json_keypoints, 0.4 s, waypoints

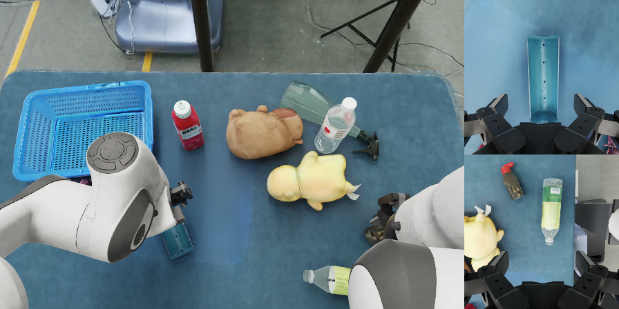R 328 -259 294, -2 1 -100, -100 1 2, 85. L 409 151 126, -1 0 -100, -46 89 1, 85. Camera 245 -33 860, 39 5 -92, 6 -100 -2
{"right": {"points": [330.9, -259.7, 414.0, 380.5, -259.6, 292.8, 275.6, -258.1, 295.3]}, "left": {"points": [410.9, 150.4, 246.1, 384.9, 197.0, 126.6, 433.6, 104.2, 125.7]}}

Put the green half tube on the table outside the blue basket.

{"left": {"points": [408.0, 151.2, 251.0, 382.8, 198.0, 131.4, 431.3, 105.4, 130.7]}}
